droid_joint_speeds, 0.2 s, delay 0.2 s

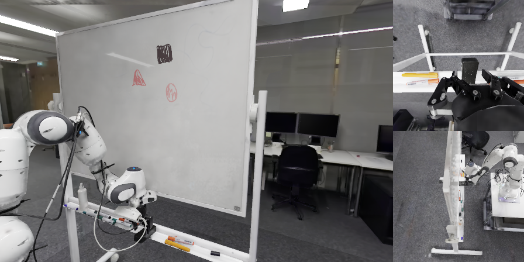R joints -3 10 -7 -144 8 160 -18, 477 -90 43, 7 0 -100, -3 100 -1, 73. Camera -191 -724 705, 89 44 -16, 44 -90 1

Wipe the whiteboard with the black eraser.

[0.00, 0.06, 0.02, 0.01, 0.03, 0.05, -0.02, 0.16]
